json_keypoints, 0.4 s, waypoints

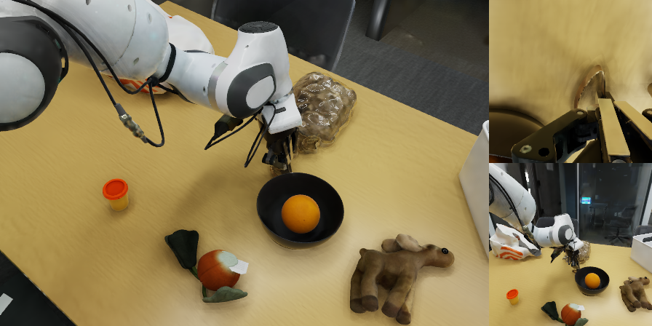R 670 -147 16, 5 -25 -97, 98 18 0, 2. Camera 138 -466 735, 51 42 -75, 65 -76 1
{"arm": {"points": [664.3, -117.0, 131.6, 659.1, -149.5, 15.6, 681.1, -145.5, 15.7]}}

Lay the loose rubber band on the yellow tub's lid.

{"arm": {"points": [644.0, -91.3, 241.6, 639.8, -123.6, 125.7, 659.6, -119.6, 125.6]}}
